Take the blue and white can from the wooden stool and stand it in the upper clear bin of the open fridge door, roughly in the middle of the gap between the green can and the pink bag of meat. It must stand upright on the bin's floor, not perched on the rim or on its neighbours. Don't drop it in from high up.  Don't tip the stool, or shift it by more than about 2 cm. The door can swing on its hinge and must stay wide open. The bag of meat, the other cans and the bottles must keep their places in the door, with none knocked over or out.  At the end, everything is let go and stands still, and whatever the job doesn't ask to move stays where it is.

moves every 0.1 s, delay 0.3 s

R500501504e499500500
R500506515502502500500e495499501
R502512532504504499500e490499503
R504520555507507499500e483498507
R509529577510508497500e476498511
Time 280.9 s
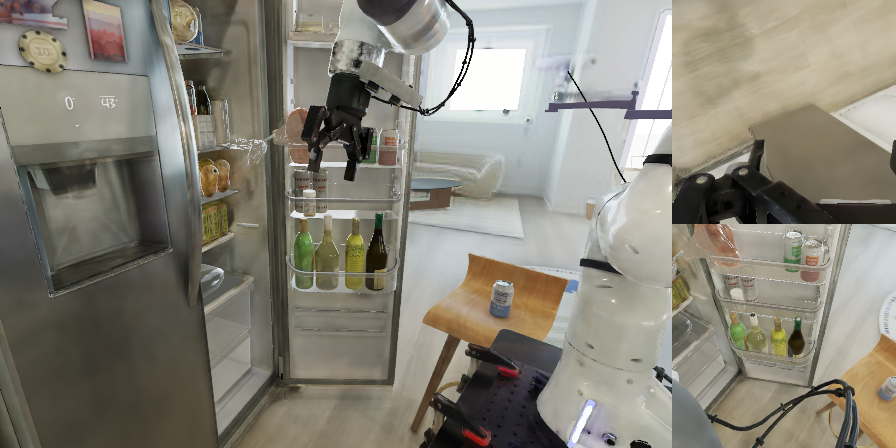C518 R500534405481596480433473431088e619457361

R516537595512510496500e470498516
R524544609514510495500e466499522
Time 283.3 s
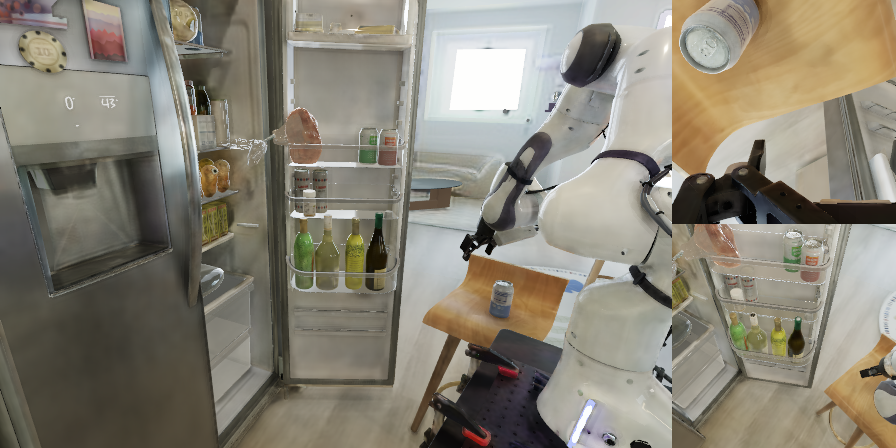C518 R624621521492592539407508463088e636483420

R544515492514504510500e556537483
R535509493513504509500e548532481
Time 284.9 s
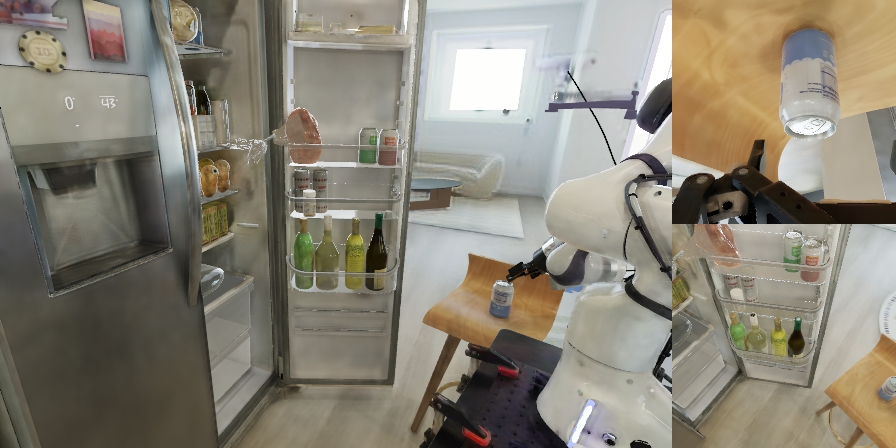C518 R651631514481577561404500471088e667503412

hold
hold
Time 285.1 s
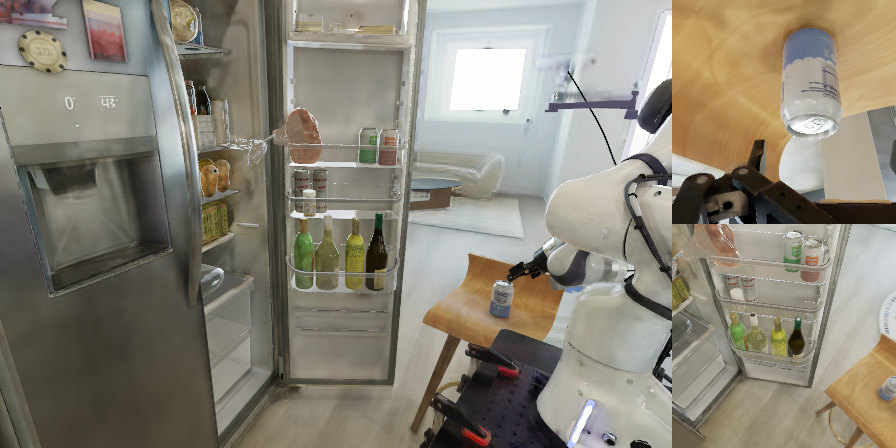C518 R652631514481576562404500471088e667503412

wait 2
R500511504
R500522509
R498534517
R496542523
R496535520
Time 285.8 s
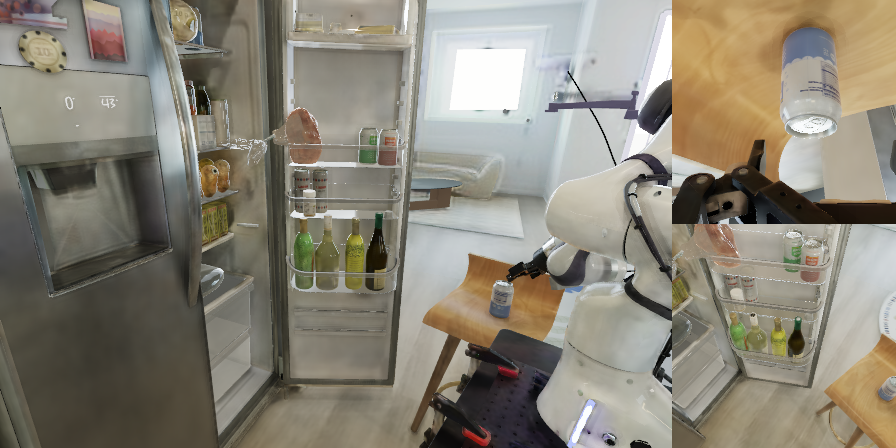C518 R651632515481576562404499471088e667505412

R496533522
R498529522
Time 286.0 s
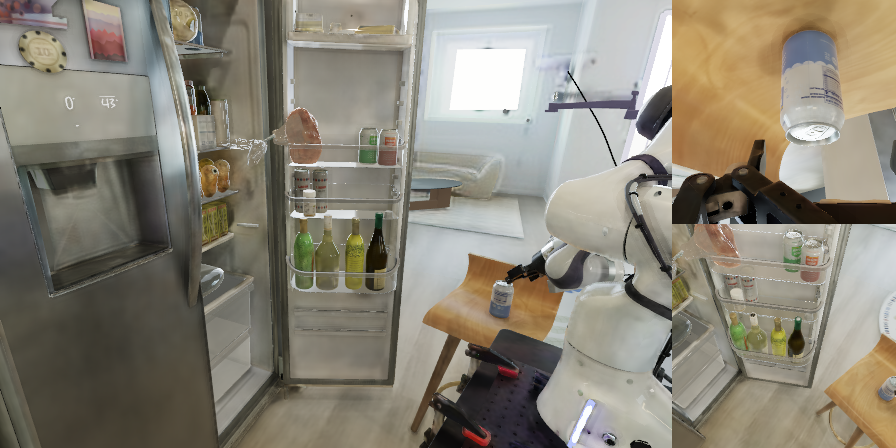C518 R651636517480576562404498471088e668509414

R499527522500500497500
R501522517500500496500
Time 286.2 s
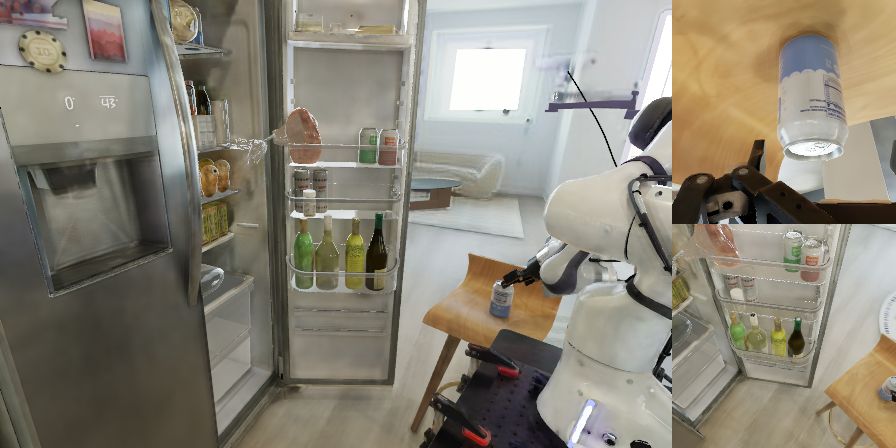C518 R649641519479576561404497471088e668513417

R501521515499500496500
R501518512499499496500e494514511
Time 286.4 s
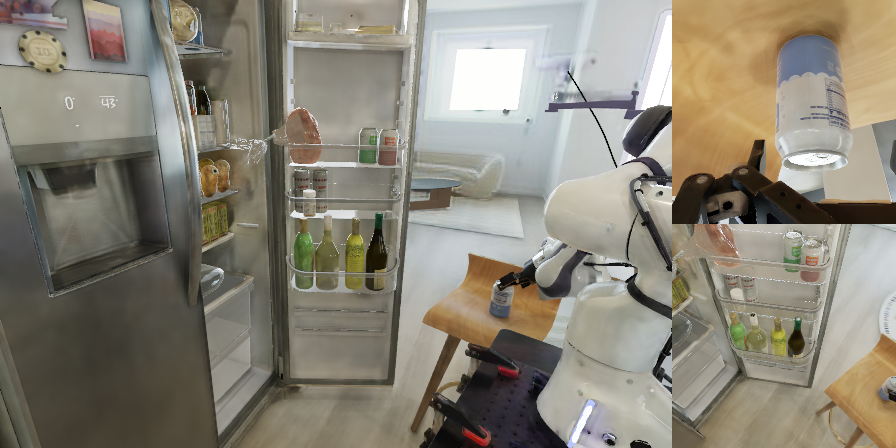C518 R648644522479576562404497472088e667517419

R501516511499499496500e495513509
R501516509499499497500
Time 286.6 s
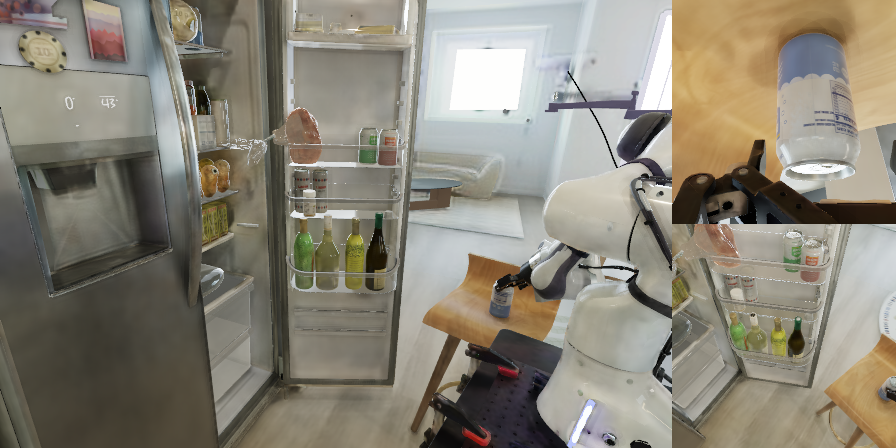C518 R648646524480576562404497472088e667519421

R499515508499499497500
R499513506498499497500
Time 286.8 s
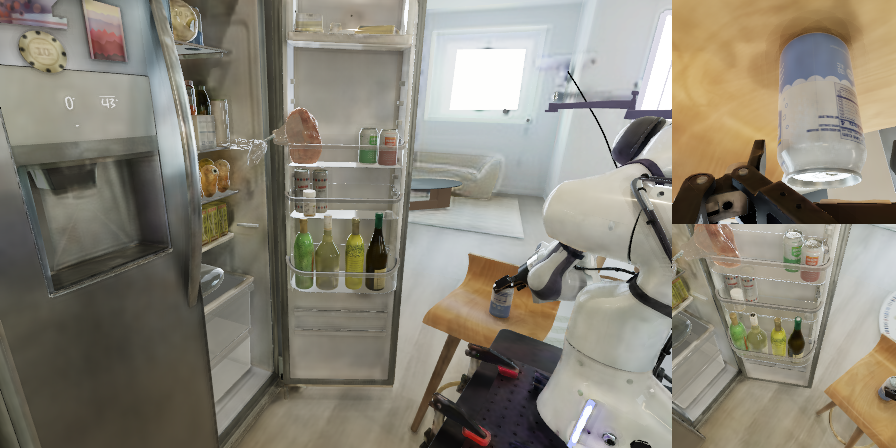C518 R648648526481576562404498472088e666521422

R500513506498499497500
R499512506498499497500
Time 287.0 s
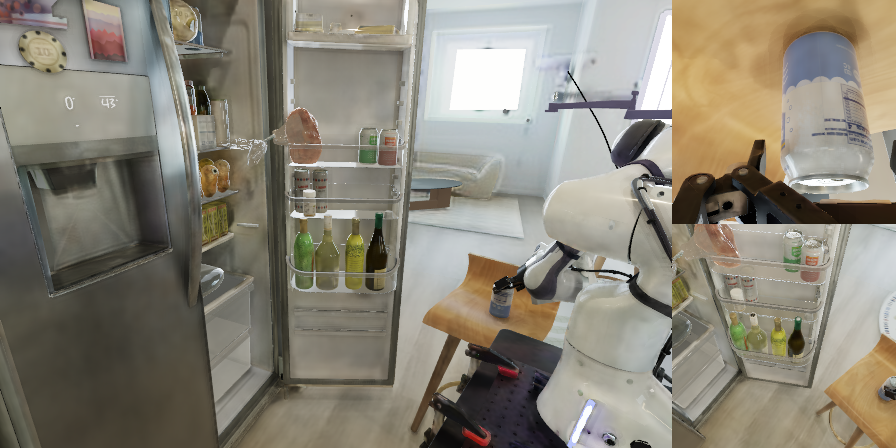C518 R648649527481575563404498472088e666523422

R499513506498499497500
R499511505498499497500
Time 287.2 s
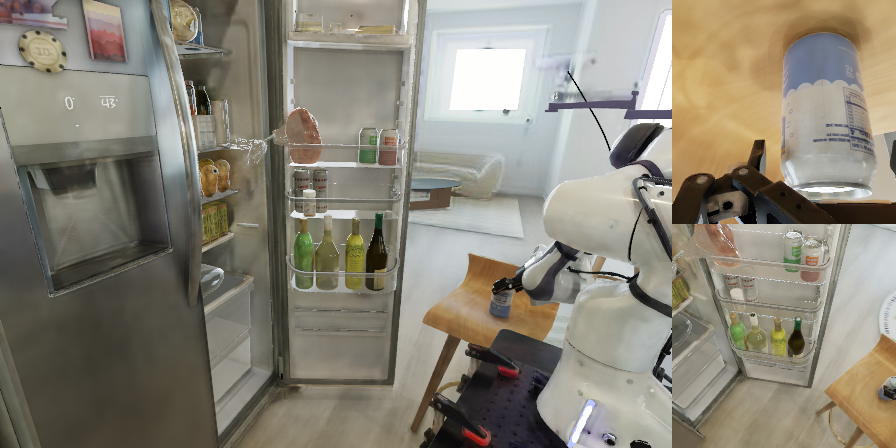C518 R648650528481575563404498472088e666524423

R500510503498499497500
R500508502498499497500
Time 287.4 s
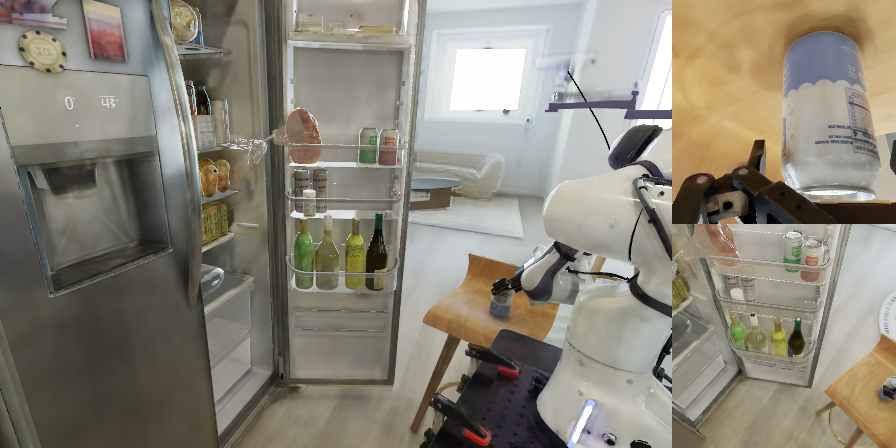C518 R648651529481575563404499473088e666525423

R501507501498499497500
R501507500497499497500
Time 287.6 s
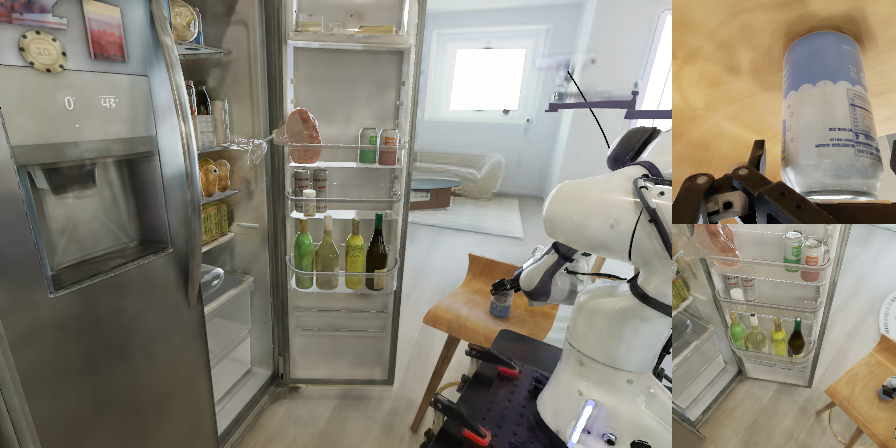C518 R647652529481575563404499473088e666526423

R500506500497498497500
R500506500498499498500
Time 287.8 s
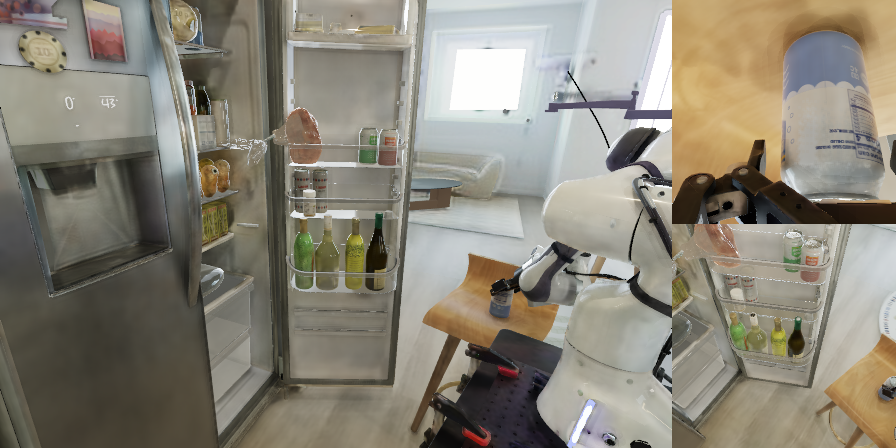C518 R647652529481575563404499473088e666526424

R500504500
R501502499
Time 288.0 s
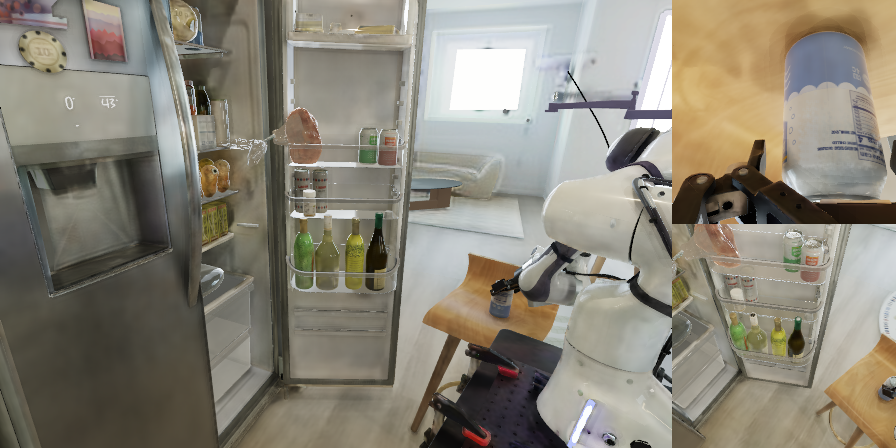C518 R648652529481576563404499472088e665526424

R501501499
R502501499
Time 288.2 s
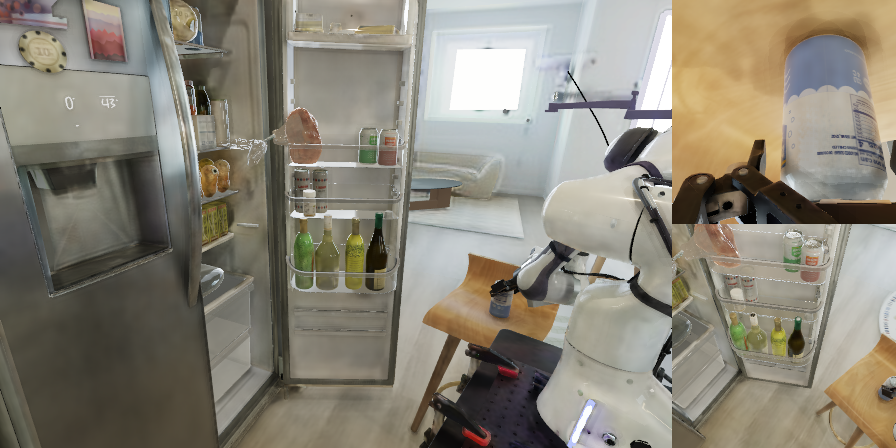C518 R647653530482576562404500472088e665526424

hold
hold
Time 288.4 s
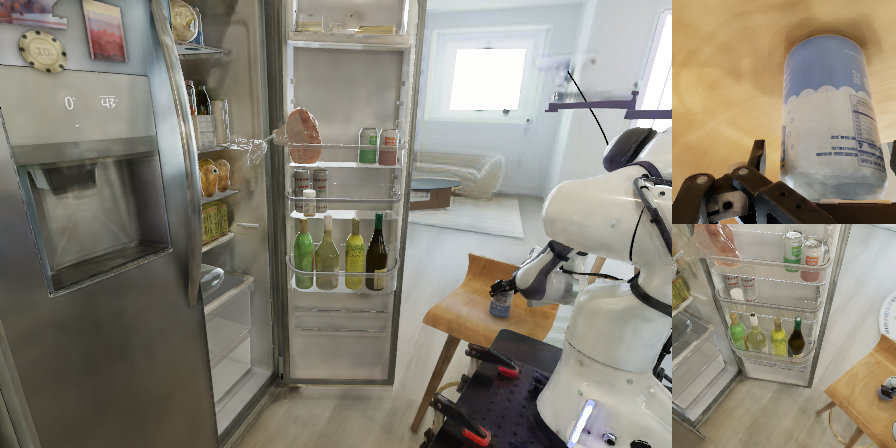C518 R647653530482576562404500472088e665526424

hold
hold
hold
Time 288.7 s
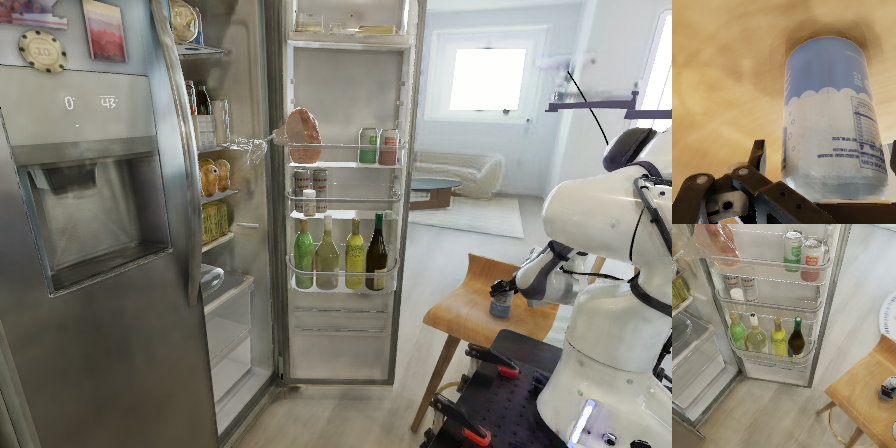C518 R648653530482577562404500472088e665526424

hold
R500499500500500500460
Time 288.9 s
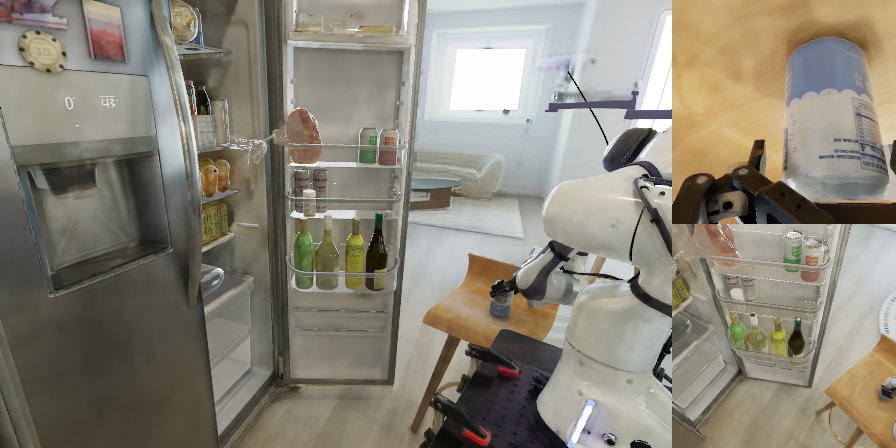C518 R648653530482577562404500472088e665526424

R500499500500500500460
R500499500500500500460
R499499499500500500460
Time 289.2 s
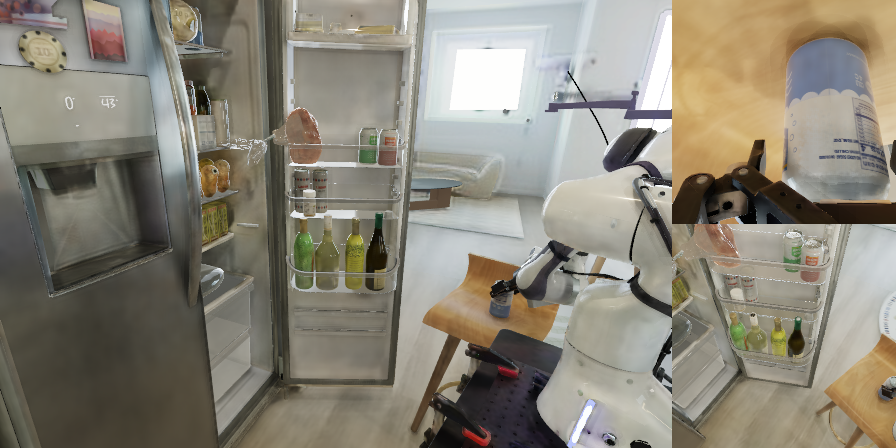C518 R648653530482577562404500472085e665526424

R500499499500500500460
R499498499500500500460
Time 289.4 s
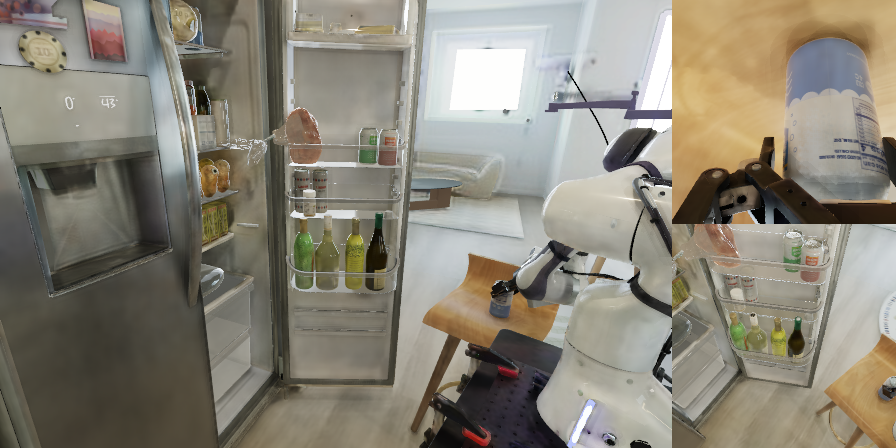C518 R648653530482577562404500472067e665526424

R499492499500500500460
R498485499
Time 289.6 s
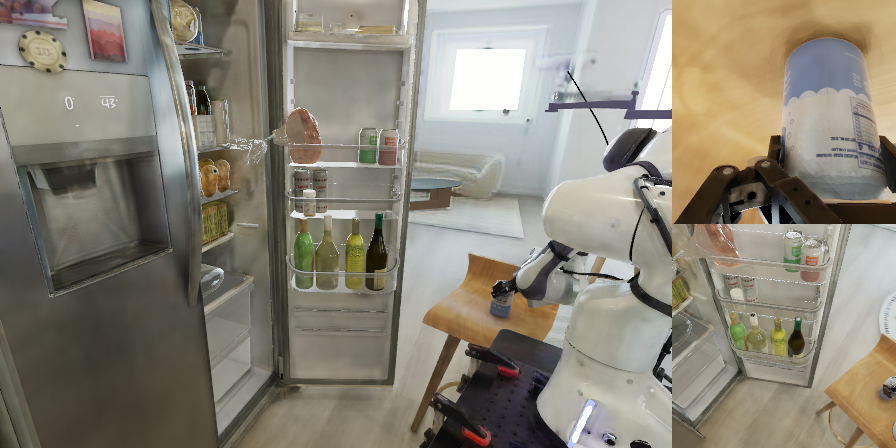C518 R648653530482577562404500472067e665526424

R494469499
R491453498
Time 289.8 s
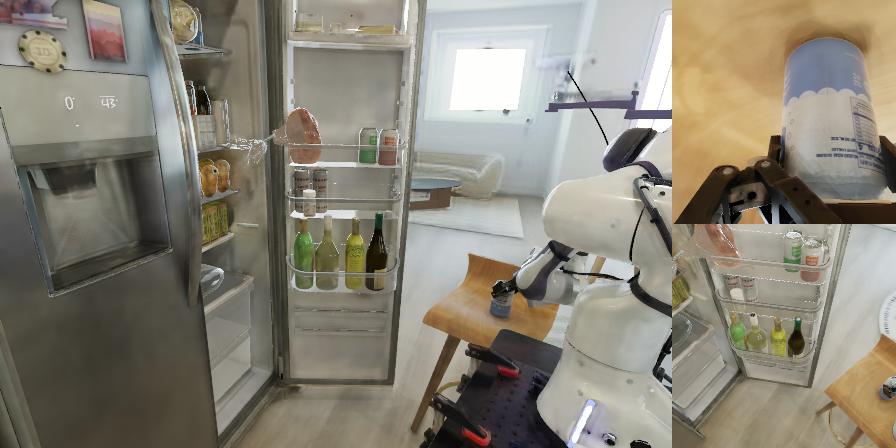C518 R648653530482577562404500472067e665526424

R483432497
R476416494
R478431492
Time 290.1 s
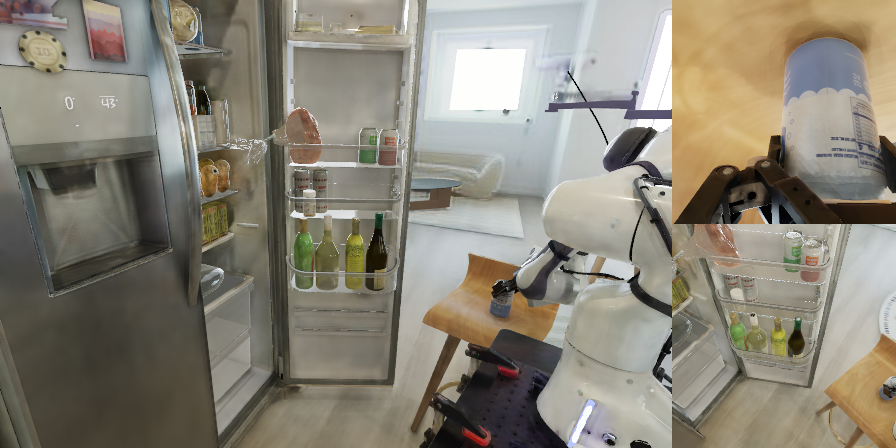C518 R648651530482576562404501471067e664524424

R473430487498502501490
R468431484497503501490
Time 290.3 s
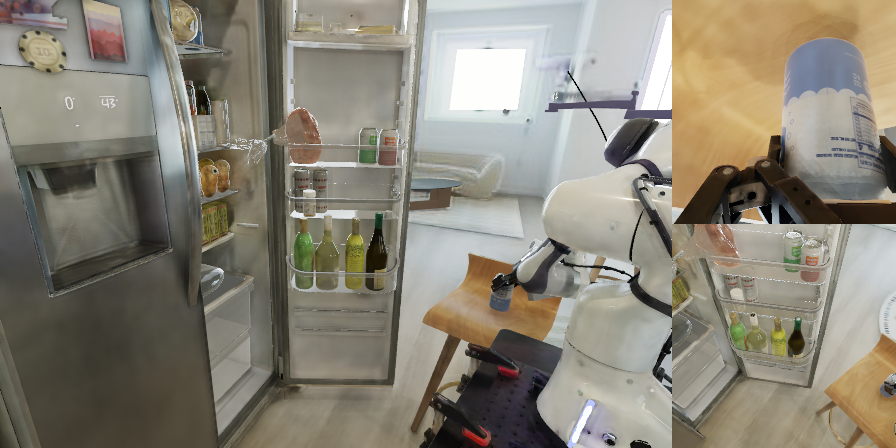C518 R646643531482576563404501471067e663517423

R460426483497504501490
R454421482497505500490
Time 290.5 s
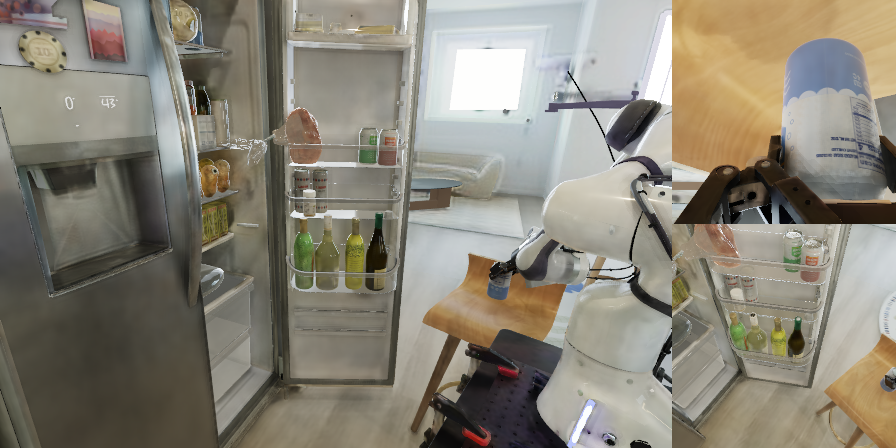C518 R643633532482575563404502471067e661509422

R465438483497504500490
R463439482497505499490
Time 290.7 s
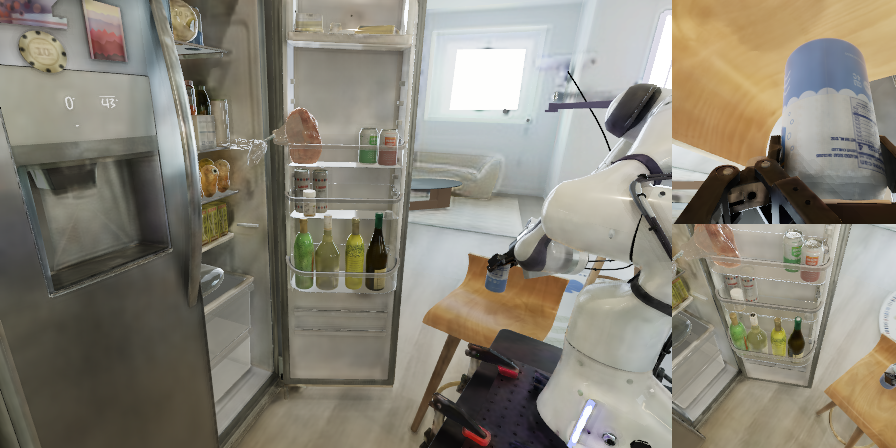C518 R638626531482576563404501472067e656502421

R461439481497505499490
R455435481497506499490
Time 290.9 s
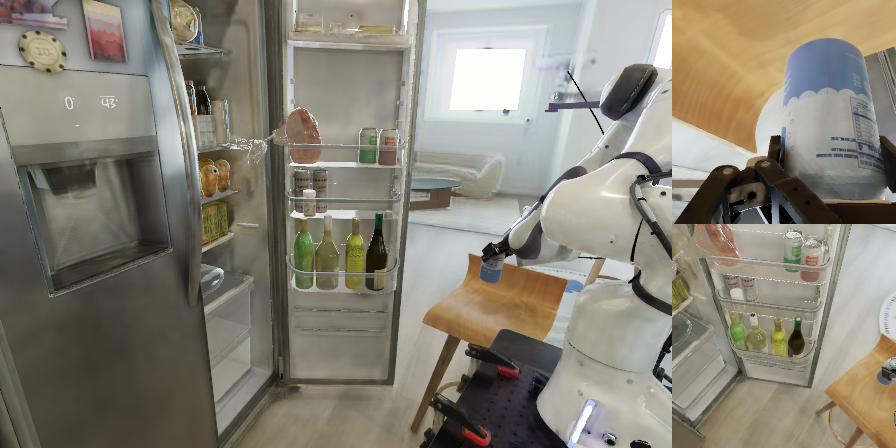C518 R631616530482576563404500473067e651493420

R448430481496506499490
R461444482497505499490
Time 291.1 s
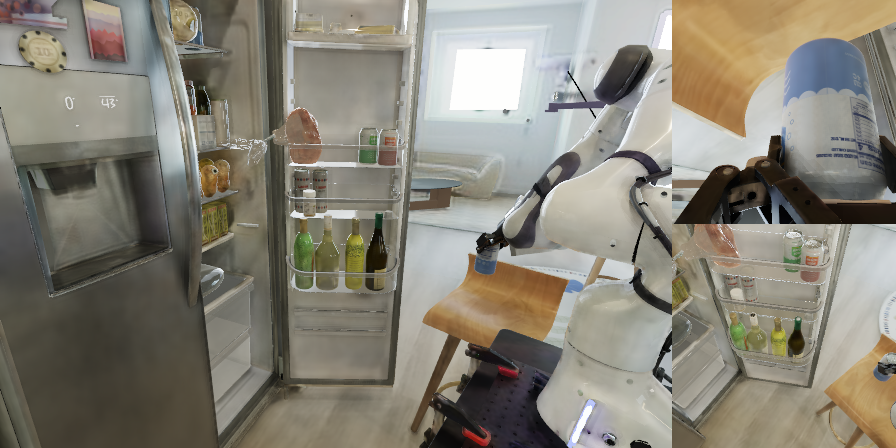C518 R627610529483576562403500474067e645486418

R461445482497506499490
R461446481498506499490
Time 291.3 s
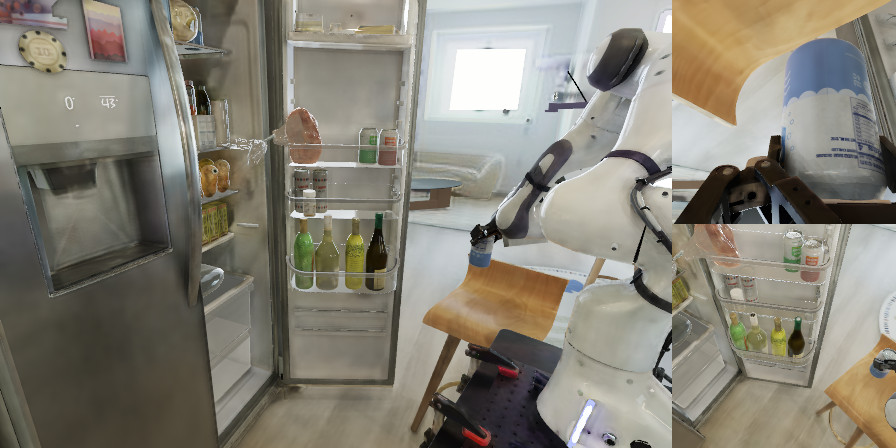C518 R619602529484577562403500475067e638480415

R453443483498506499490
R444438483499506499490
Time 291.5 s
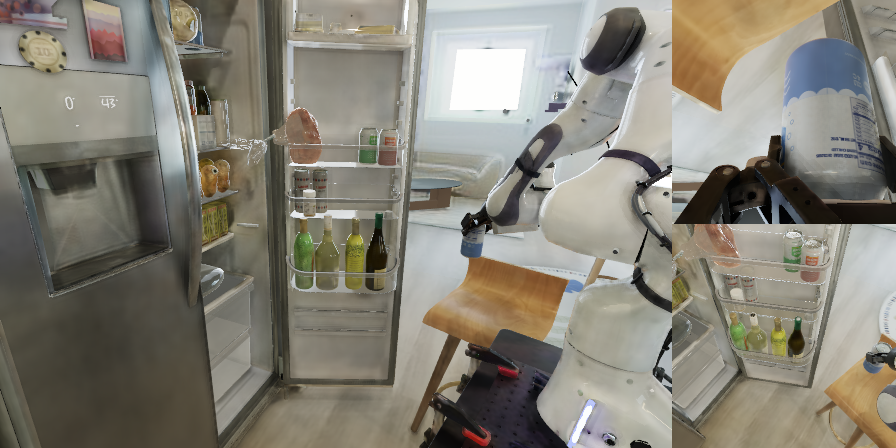C518 R612595528485578561403500477067e632474411

R441436484499506499490
R440435484500506499490
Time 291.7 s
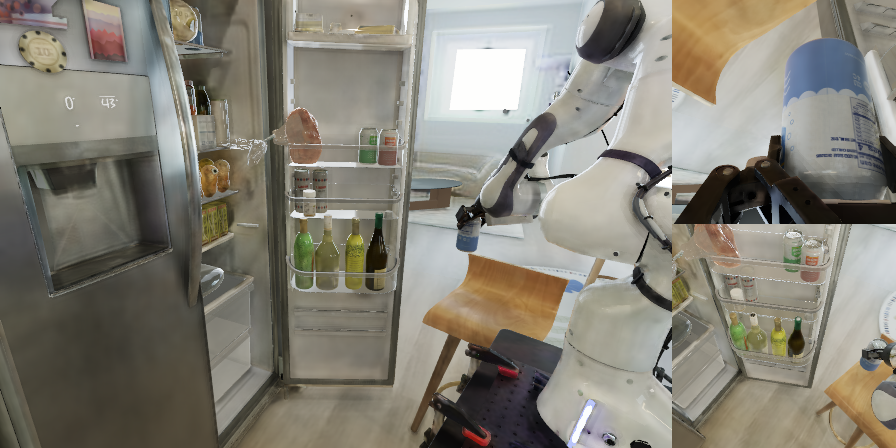C518 R606589526486579560402499478067e626470407

R443436485501505499490
R446438486502505499490
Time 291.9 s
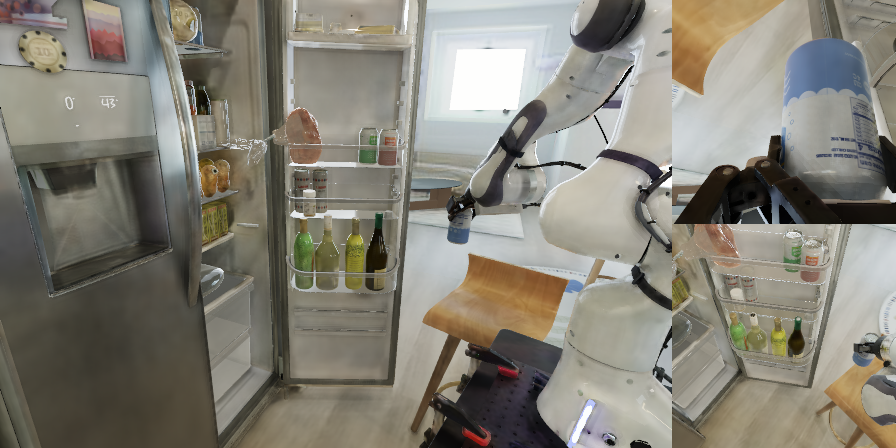C518 R596581526487579559402499480067e619466402

R447439488503504499490
R447440492503503499490
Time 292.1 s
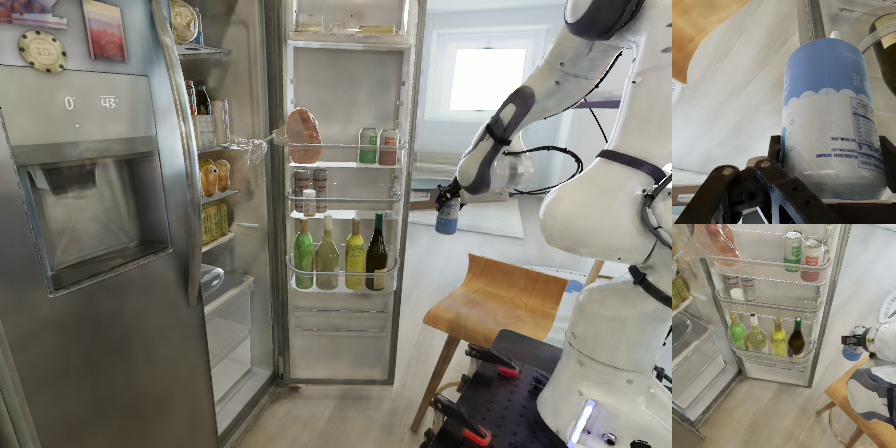C518 R586573524488580559402499481067e613462397

R445441496504502499490
R443441498504502499490
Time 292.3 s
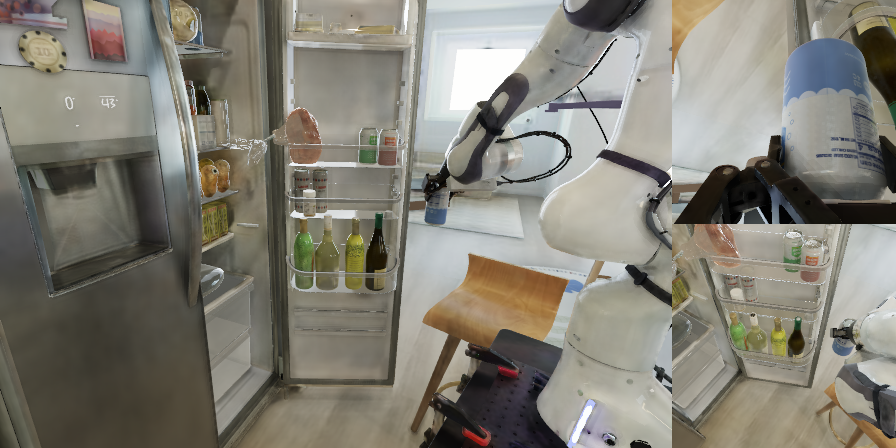C518 R577565522488579560402499482067e609460391

R441441500505501499490
R441441502505501499490
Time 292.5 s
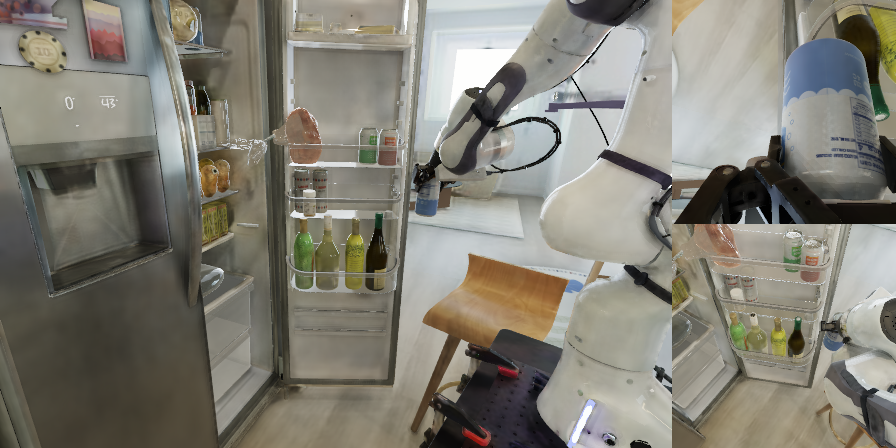C518 R569558521488579561402499483067e606459386

R441441504506501500490
R441441506506501500490
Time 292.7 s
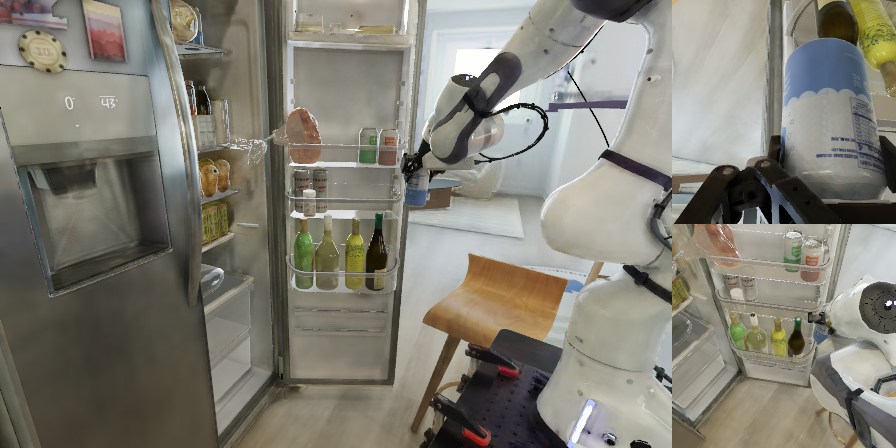C518 R559550521488578562402499482067e604458383

R441441508506500500490
R441440510506500500490
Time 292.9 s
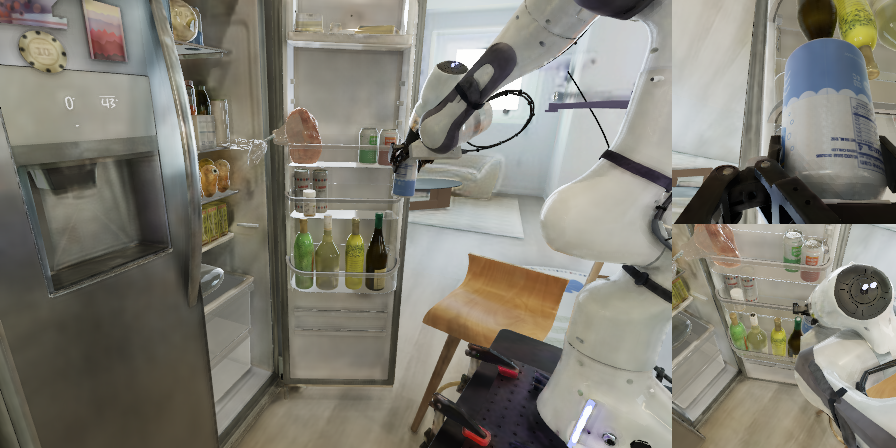C518 R550543521488577563402499482067e603458382

R441440513506500501490
R440441516505501501490
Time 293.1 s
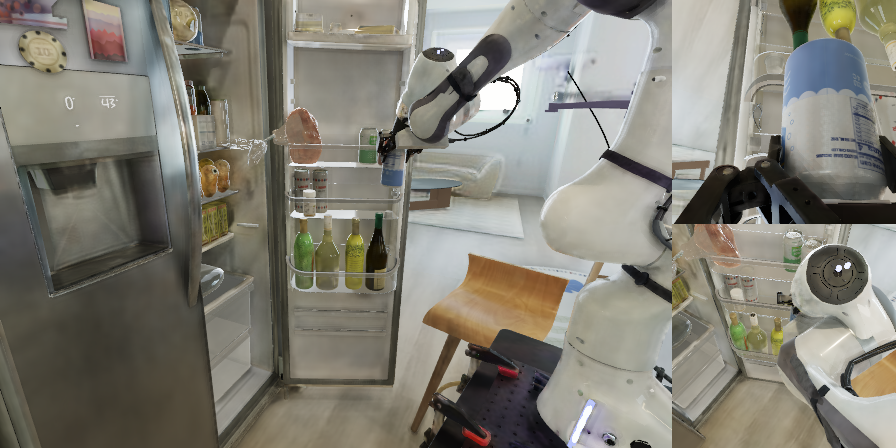C518 R541535521487575565402500481067e602458381

R439441520504501502490
R439441522504501502490
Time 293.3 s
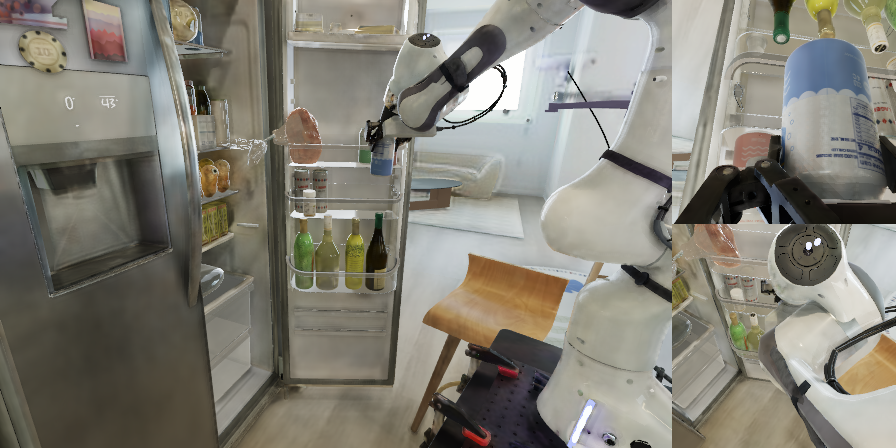C518 R532527521488573567402501481067e601458381

R444445524503501502490
R450449525503501502490
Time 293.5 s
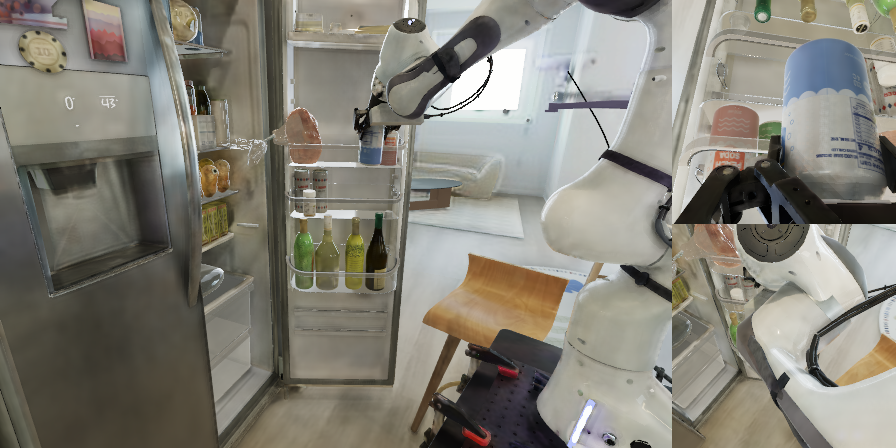C518 R524519521488572568402502481067e600459383

R466464522502501502490
R480478519501501503490
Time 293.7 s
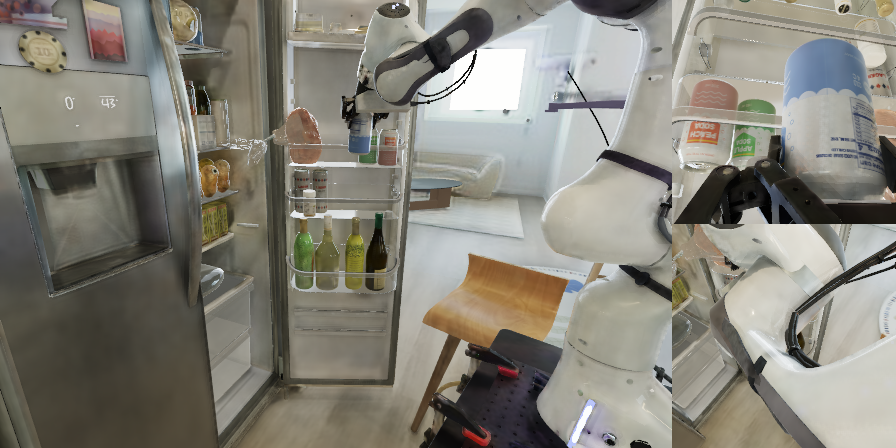C518 R516512523488571569402502481067e599460388

R491488515
R496492512
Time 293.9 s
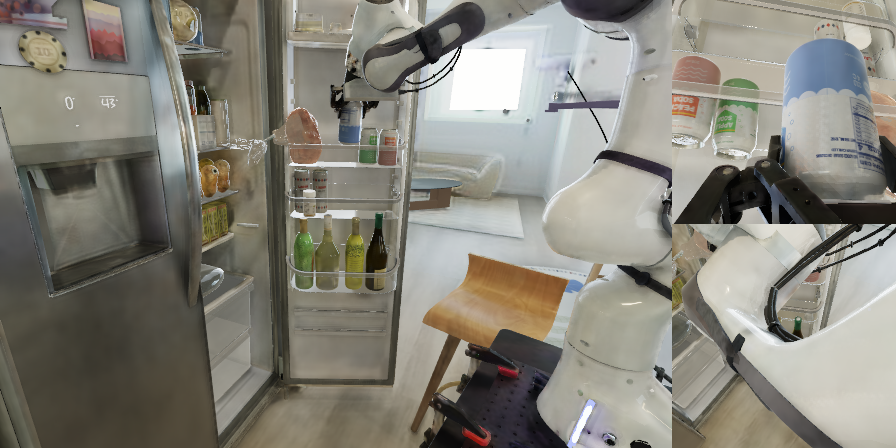C518 R509506524488571570402502481067e599461392

R497491508
R497490506
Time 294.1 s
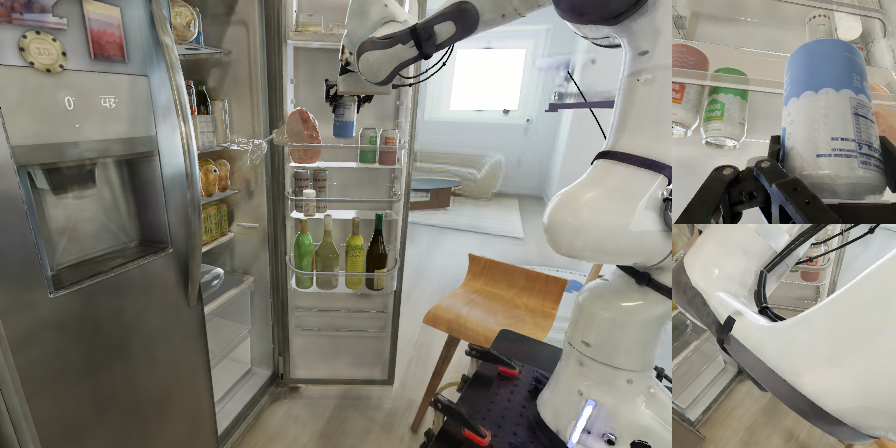C518 R508505526487571569402500481067e599462395

R498491504
R498494502
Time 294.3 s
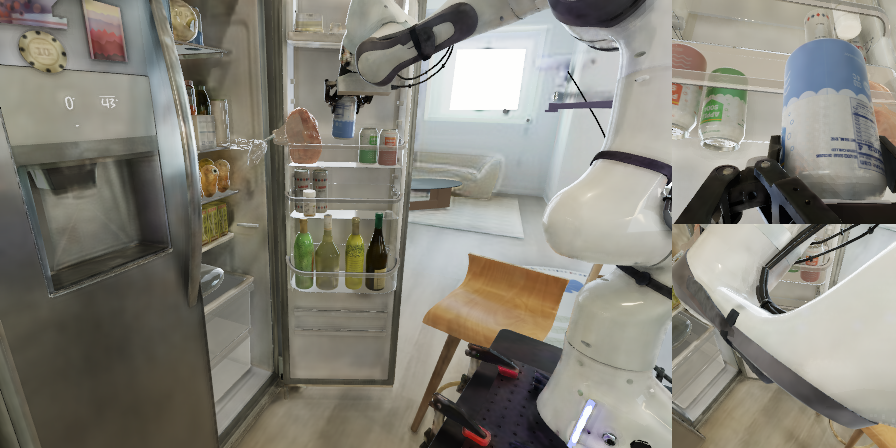C518 R508505527487571569402500481067e599463396

R500498501
hold
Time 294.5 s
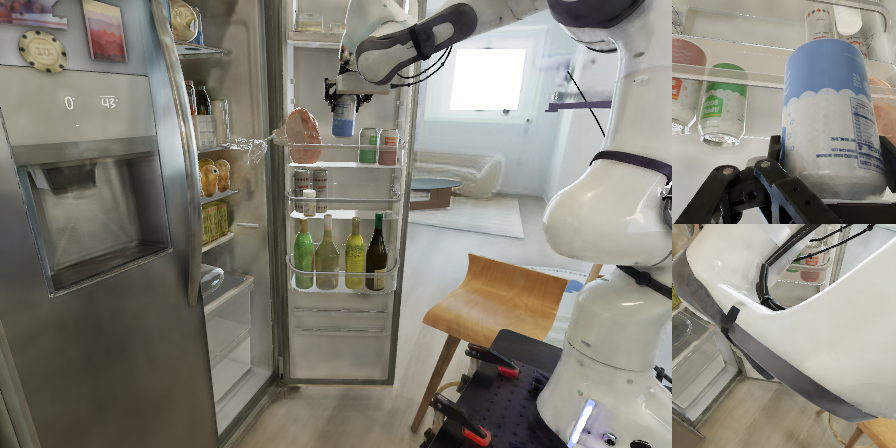C518 R507503528487570570402500481067e598463397

hold
hold
